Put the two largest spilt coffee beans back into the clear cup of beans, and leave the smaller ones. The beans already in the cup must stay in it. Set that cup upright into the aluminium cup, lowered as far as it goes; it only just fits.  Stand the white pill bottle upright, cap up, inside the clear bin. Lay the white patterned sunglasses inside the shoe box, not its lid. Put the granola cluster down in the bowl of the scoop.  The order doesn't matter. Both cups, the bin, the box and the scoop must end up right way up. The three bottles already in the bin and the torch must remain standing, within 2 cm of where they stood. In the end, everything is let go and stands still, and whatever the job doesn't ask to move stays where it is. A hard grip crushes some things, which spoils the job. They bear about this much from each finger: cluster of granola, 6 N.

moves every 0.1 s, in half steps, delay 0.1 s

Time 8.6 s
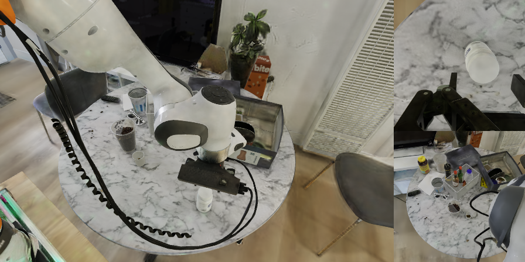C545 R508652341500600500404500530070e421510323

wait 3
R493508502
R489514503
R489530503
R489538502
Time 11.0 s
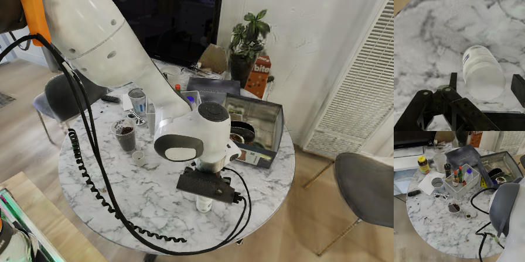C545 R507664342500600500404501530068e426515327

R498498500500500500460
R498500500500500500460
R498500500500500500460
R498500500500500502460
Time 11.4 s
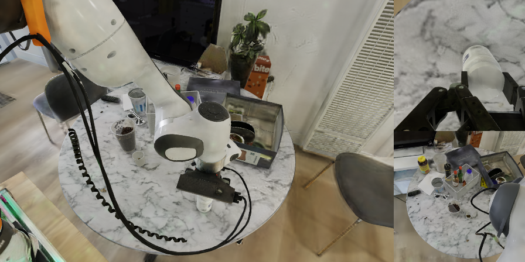C545 R507663342501600500404501530046e426515327

R498500500500500500460
R498500500500500502460
hold
hold
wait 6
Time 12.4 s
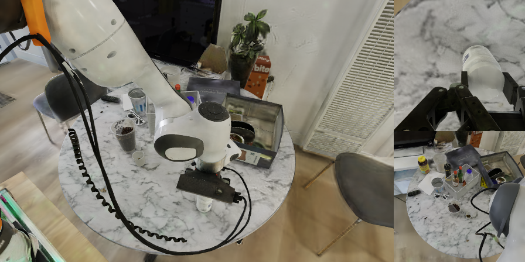C545 R507663342500600500404500530046e426515327

hold
hold
hold
R500482500
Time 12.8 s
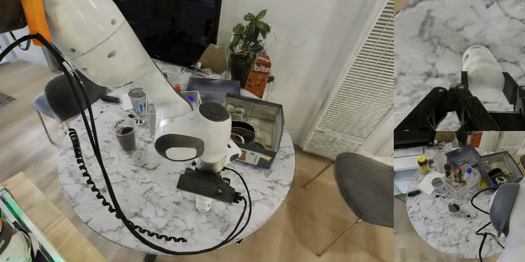C545 R506663342500600500404500530046e426515326

R500464500
R491448518
R483432535
R471426559
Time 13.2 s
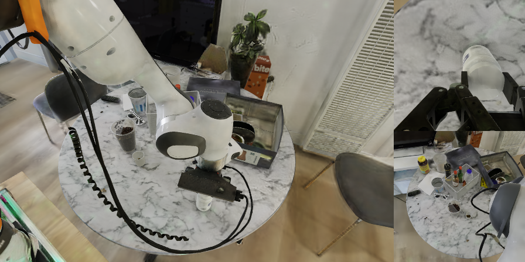C545 R507661343499600500404499529046e425514326

R462426573
R455430577
R463450551
R462454546
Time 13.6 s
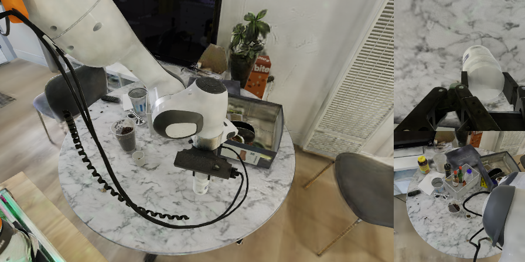C545 R503653354499600500404499527046e420511326

R462454546499506498490
R455450557499506498490
R462456546
R461454552
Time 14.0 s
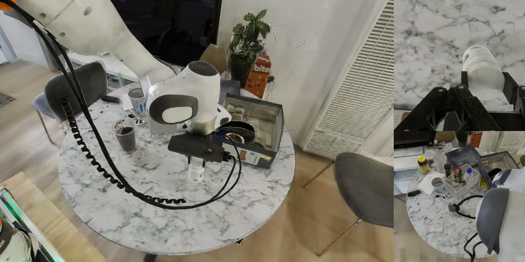C545 R499648363499600500404499528046e416508326

R460454556
R457452566
R467458552
R467458558
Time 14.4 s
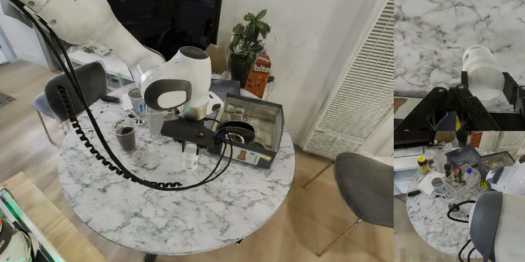C545 R494643372499600500404499528046e412507327

R467458562
R462456573
R469462558
R467462562
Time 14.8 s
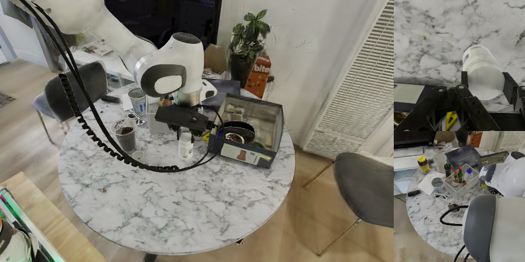C545 R489639382499600500404499528046e409506327

R466462564
R462460573
R469466558
R468466562
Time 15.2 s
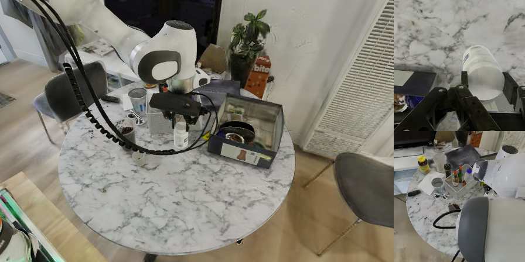C545 R484635392499600500404499528046e407506329

R468466564
R465464576
R473470561
R472474565
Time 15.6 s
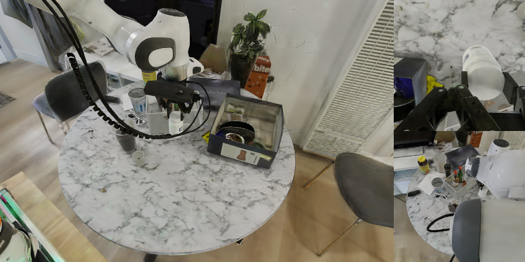C545 R479631402498600501404498528046e406506330

R471478569
R469480579497504497490
R476486564497504497490
R477488569497504495490
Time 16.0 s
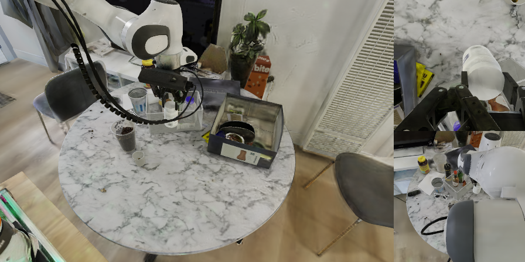C545 R474627411498600501404498528046e404506332

R476490572497504495490
R472488584497504495490
R477492569497504497490
R476496572497504495490
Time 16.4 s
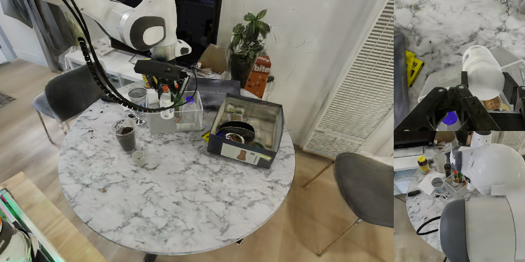C545 R469625422498600501404498528046e404508336

R475500576497506495490
R471502588497506495490
R477502571497504495490
R479516571497504495490
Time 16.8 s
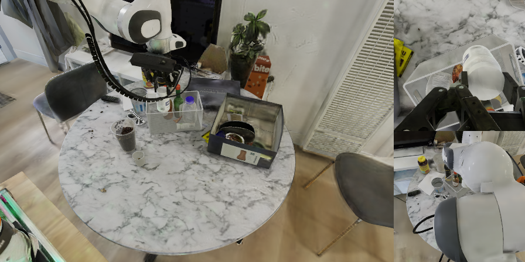C545 R465625432498600501404498528046e403512341

R479528571497504495490
R485528560497506495490
R488548549497506495490
R493564537497504495490
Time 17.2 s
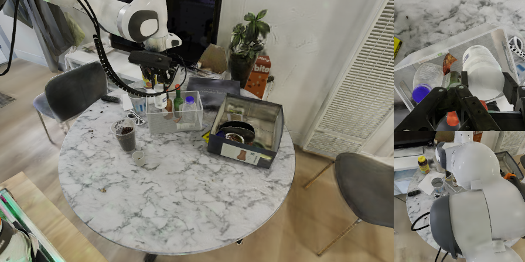C545 R461628440498600501404498528046e404516346

R498580524497504495490
R503592521499504496490
R505596520501506494490
R504594519503506495490
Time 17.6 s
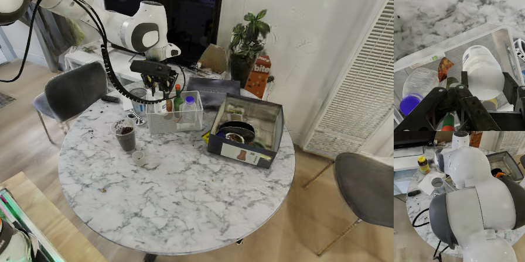C545 R460640442498600498404499527046e405522351

R504582519505506497490
R501568521505506497490
R501554521507506498490
R501542521507506498490
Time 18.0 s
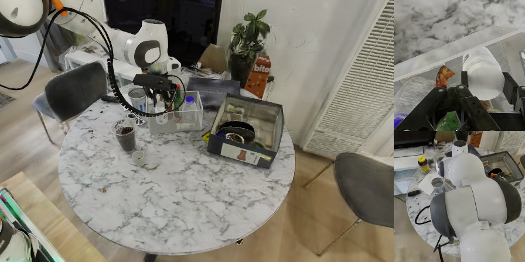C545 R460653442499600497404500527046e407528355

R499532520507506498490
R499526520506506499490
R499522520506506499490
R500520518506506499490
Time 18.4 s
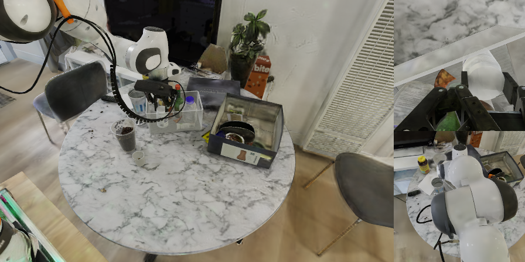C545 R460658442499600497404500527046e408531357

R500520518505504497490
R500520518505504497490
R498516518505504497490
R498510518507504498490
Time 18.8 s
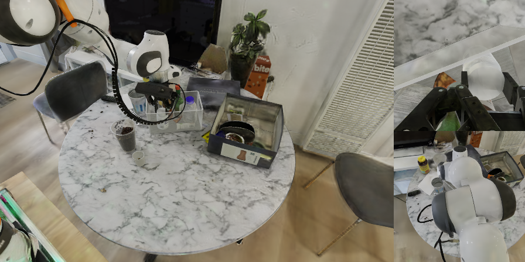C545 R461661442499600497404500528046e408532358

R498506518507504498490
R498504516507504498490
R498504516504504499490
R499504514504504499490
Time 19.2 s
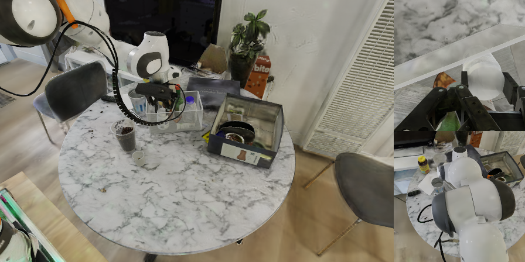C545 R461662443499600497404500528046e408533358

R497502512504504499490
R498502510
R499502504
hold
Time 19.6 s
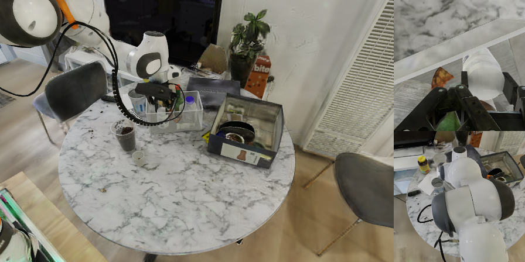C545 R461662444499600499404500529046e408533358

hold
hold
R500502498500500500514
R499502498500500500512
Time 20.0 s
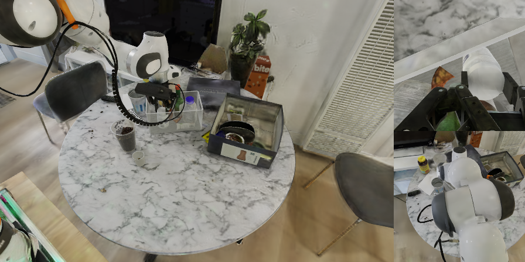C545 R460662444500600500404500529046e408533358

R499502498500500500512
R500502498500500500506
hold
R500496500
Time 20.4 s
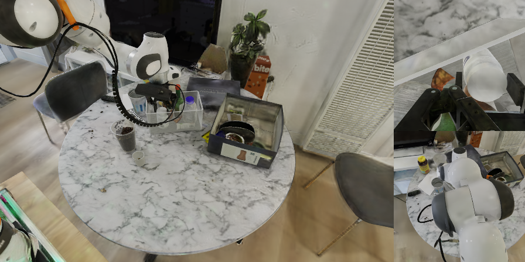C545 R460663444500600500404500529058e408534359

R500494500
R500494500
R498494500
R500494500
R500494500
R498494500
R499496498
R499496498
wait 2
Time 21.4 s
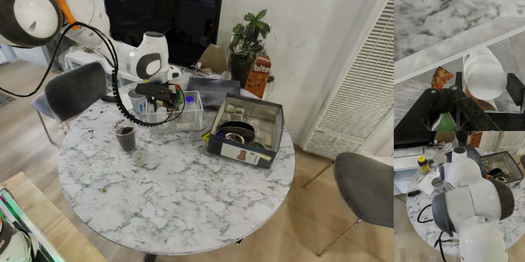C545 R461662445500600500404500529058e408533359

R499500496
R497500495
R497500495
R499500496
R499500496
R499500496
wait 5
R500478500
R500454500
R496422501498502500500
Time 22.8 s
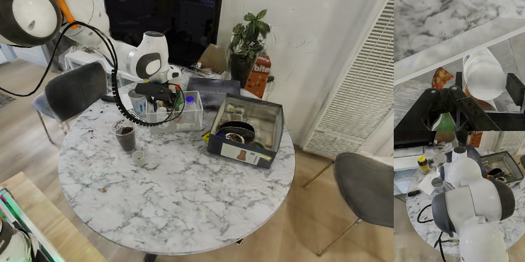C545 R461661444500600500404500530058e408532358

R492398500498504500500
R470396505499508498500
R451404509497512497500
R427434513497514497500
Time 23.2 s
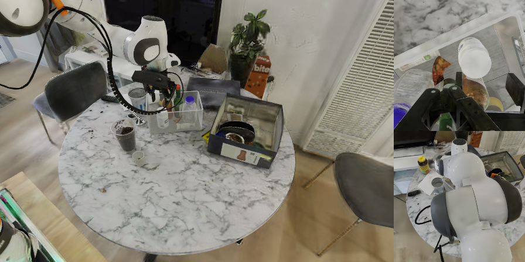C545 R458648446498600501405498532058e406526355

R416460517495514495500
R414478516495514495500
R442490509496510493500
R446498510496512493500
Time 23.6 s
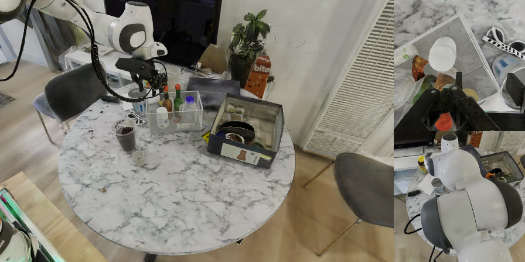C545 R445640450497600501408496538058e400521352

R443500513496512493500
R434502519496514493500
R446502518498510493500
R442508519498512493500
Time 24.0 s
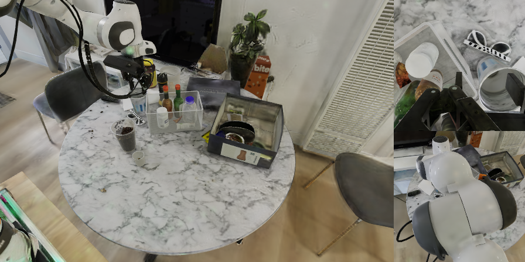C545 R434640453497600500410497544058e396520353

R440512520498514493500
R432516525498516491500
R447514522498512491500
R444522526500512492500
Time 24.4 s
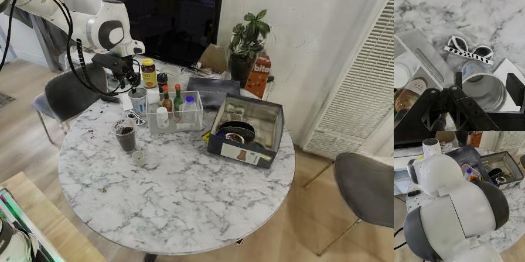C545 R422640455496600499413497550058e392520354

R443528530500512492500
R436536534500514492500
R453534534502512492500
R450542537502512492500
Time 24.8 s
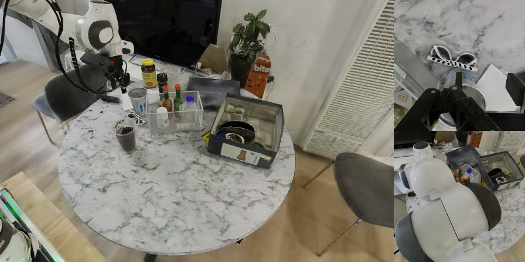C545 R411642457496600498417498555058e388521355

R447546541502512492500
R437550547502514492500
R450544545502512492500
R449550549504512493500
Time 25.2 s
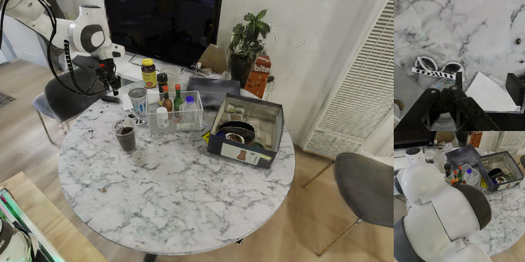C545 R402647459497600498420499560058e385523357

R448556551504512493500
R442562552504514493500
R453554548504510493500
R453564548504510493500
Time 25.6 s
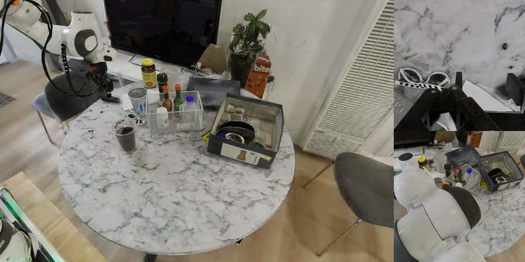C545 R392652462497600498424499565058e381527360

R458568547503512495500
R460570546503512495500
R462568544503510495500
R474554541505508495500
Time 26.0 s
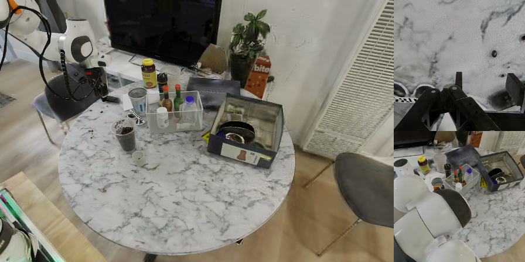C545 R385660464498600498427500569058e378532363

R483550537505506495500
R490546535505506497500
R492544531505504497500
R493542529505504497500
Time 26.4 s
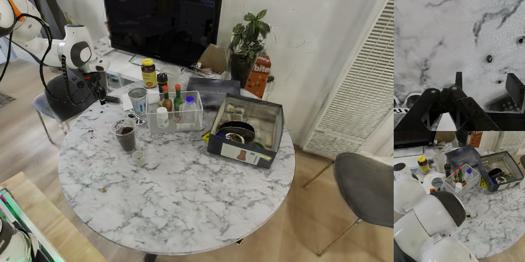C545 R383665466499600498429501571058e376536366

R491540529505504497500
R489538528504504499500
R489536528
R489536528504504499500
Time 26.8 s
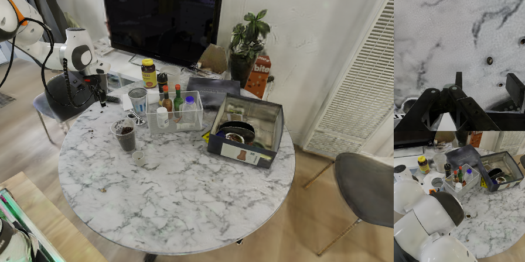C545 R382668466499600498430501572058e376539367

R490532526
R491528527
R492522525
R494518525
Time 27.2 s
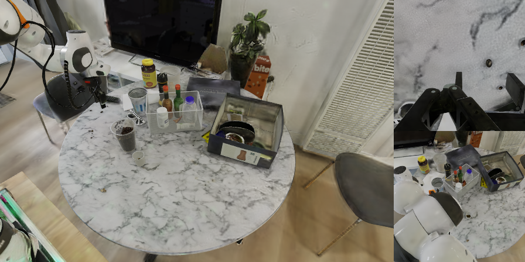C545 R381671467499600498431501572058e376540368

R494518525
R494518523
R495518519
R497514514
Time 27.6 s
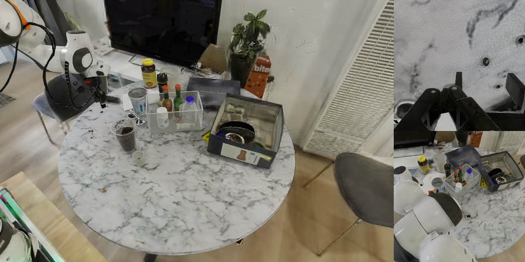C545 R381671468499600499431500573058e376542368

R500508508
R503500505
R504496501
R505494497
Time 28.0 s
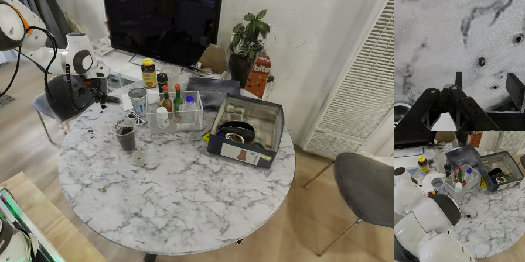C545 R380674470499600500432500573058e375544369

R503496495
R501496494
R499496494
R499496494
R499496494
R499496494
R499498494
R492504492498500500469
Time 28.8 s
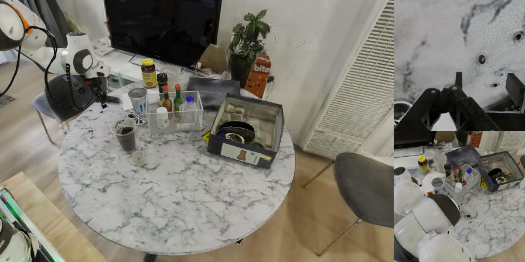C545 R381673470500600500432500573058e375544369

R482510489498500500469
R482524489498500500472
R485534492498500500482
R493540496500500500492
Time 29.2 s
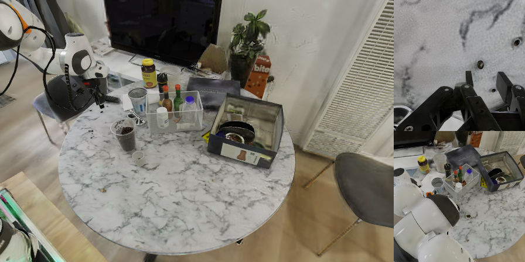C545 R379674469500600499431500573031e374544369

R498542501
R501540506
R500536508
R499532512
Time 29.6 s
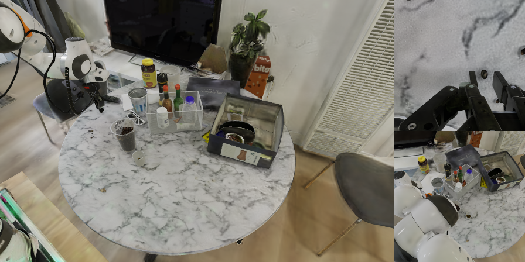C545 R378679467500600498431501573027e374546370

R499530514
R498530516
R498524516
R498520518
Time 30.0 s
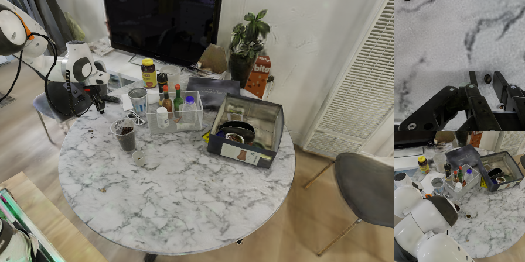C545 R378681467500600498431502573027e374548371

R498516518
R496512517
R496512517
R496512516
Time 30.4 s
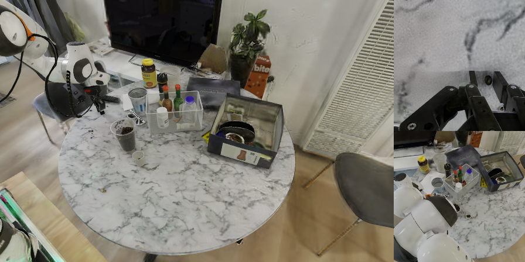C545 R378682467500600498431502573027e374548371

R497512514
R498510510
R499506506
hold
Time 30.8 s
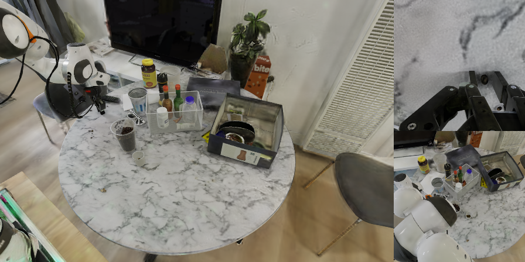C545 R378683469500600500431501573027e374550371

hold
hold
hold
hold
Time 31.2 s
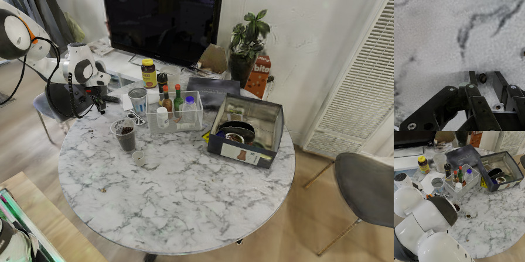C545 R378683469500600500431500573027e374550371

hold
R500502498500500498473
R500502498500500498473
R501502496499500498476
R501498496499500498486
